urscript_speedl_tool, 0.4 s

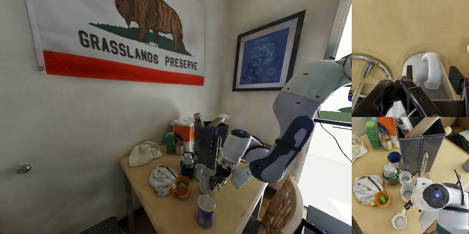R 224 488 512, -14 97 22, -83 1 -56, 55. Camera 571, 0 21 98, 100 -2 0

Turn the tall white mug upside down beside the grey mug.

speedl(in_tool([-0.001, 0.001, 0.003, 0.00, 0.00, 0.01]), a=5)
rq_move(211)
